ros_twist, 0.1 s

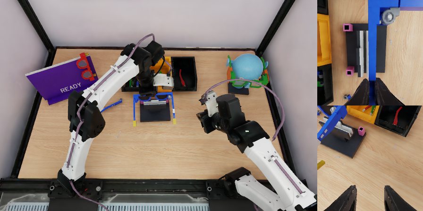R 243 -182 194, 62 35 -71, 49 -87 0, 31. L 343 10 177, 2 -22 -98, -100 -7 0, 7. Camera -164 -6 964, 50 -1 -87, 0 -100 1

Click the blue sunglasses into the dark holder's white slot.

right_twist: {linear: {x: 0.000, y: 0.000, z: 0.000}, angular: {x: 0.00, y: 0.00, z: 0.00}}
right_gripper: {position: 0.030}
left_twist: {linear: {x: -0.001, y: 0.007, z: -0.034}, angular: {x: 0.05, y: 0.06, z: 0.00}}
left_gripper: {position: 0.000}
